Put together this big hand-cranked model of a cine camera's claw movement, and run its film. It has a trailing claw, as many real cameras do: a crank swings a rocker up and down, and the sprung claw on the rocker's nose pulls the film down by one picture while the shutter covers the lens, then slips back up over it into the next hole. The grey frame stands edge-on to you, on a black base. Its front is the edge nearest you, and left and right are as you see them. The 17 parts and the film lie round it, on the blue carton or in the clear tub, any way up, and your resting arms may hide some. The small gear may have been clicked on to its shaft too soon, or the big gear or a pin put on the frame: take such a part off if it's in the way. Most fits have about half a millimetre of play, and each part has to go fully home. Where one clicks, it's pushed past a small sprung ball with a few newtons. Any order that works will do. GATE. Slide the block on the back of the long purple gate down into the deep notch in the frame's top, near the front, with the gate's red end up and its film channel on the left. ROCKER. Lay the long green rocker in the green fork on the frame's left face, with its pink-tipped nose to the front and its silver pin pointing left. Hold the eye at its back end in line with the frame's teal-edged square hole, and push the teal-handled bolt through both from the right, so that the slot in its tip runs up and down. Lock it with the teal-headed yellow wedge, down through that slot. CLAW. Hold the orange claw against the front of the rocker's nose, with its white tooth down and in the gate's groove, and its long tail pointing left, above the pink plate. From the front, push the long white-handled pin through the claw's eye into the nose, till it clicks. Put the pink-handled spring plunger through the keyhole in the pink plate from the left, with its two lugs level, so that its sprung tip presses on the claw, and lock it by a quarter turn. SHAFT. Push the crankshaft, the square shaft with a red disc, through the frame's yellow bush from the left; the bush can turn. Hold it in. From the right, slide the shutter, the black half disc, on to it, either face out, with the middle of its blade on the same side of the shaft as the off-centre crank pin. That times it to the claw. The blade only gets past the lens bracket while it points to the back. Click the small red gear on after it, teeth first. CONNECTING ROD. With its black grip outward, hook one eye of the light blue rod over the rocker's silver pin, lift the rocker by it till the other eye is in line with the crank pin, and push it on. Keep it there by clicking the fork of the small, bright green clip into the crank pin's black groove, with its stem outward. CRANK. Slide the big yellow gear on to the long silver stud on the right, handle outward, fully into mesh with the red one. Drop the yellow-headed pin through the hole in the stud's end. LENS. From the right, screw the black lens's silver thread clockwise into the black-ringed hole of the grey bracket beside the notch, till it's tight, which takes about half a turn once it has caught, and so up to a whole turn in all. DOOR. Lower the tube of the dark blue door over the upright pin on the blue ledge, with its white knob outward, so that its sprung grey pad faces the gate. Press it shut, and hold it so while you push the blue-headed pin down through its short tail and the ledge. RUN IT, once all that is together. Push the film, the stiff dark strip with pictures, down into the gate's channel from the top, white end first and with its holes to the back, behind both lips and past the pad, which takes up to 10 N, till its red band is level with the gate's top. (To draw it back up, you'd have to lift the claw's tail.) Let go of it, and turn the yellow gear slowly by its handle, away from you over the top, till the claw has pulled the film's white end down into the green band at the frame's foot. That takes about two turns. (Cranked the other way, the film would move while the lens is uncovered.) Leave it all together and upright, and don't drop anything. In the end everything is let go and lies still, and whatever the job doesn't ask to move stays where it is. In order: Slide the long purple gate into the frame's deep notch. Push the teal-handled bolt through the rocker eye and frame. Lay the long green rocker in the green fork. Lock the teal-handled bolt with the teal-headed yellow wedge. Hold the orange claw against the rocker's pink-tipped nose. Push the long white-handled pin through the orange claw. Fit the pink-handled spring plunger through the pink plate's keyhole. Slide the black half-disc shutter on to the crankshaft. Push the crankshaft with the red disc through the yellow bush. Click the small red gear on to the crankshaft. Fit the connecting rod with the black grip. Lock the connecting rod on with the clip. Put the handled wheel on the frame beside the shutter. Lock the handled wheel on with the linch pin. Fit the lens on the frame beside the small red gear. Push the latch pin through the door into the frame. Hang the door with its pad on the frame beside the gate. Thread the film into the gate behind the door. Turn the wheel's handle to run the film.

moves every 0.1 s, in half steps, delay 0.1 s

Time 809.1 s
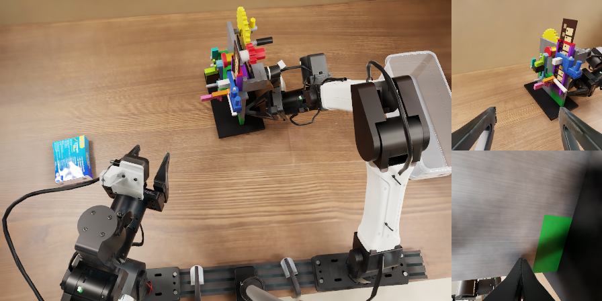C569 R509708357405531495530593519000 L465661312527514595596500473057

R422448412490466530500
R426452416489470527500
R426454418487470525500
R420452418491468528500
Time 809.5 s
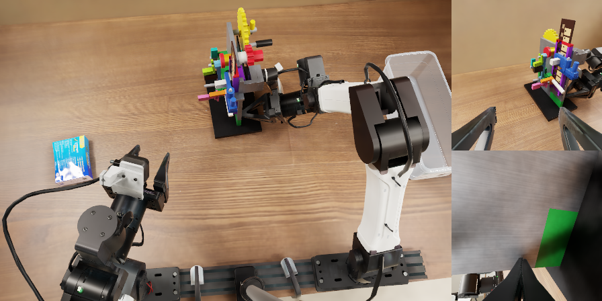C569 R508707355405530494528594521000 L465661312527514595596500473057

R428454422487470523500
R434458426485470519500
R438464431489474519500
R441466433491474520500
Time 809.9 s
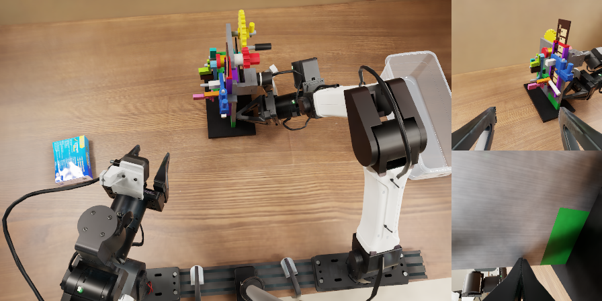C569 R504706353404527492525595520000 L465661312527514595596500473057

R440466431489472517500
R445468433491474516500
R447470435493474516500
R447470435493474514500
